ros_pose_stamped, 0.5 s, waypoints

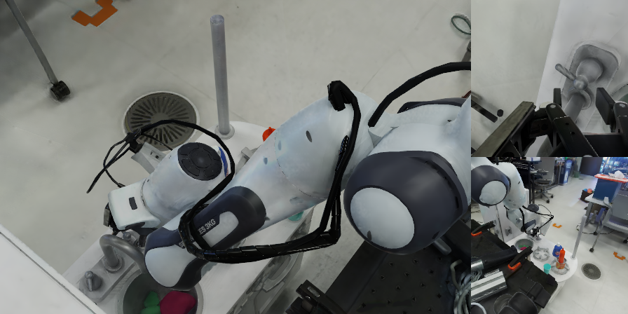R 711 198 74, 37 27 -89, -86 -27 -44, 40. Camera 233 424 1146, 35 -40 -85, -75 -66 0
pose: {position: {x: 0.7106, y: 0.1975, z: 0.0745}, orientation: {x: -0.794, y: 0.560, z: -0.073, w: 0.224}}
gripper: {position: 0.0404}

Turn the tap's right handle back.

pose: {position: {x: 0.7080, y: 0.1980, z: 0.0742}, orientation: {x: -0.795, y: 0.560, z: -0.071, w: 0.223}}
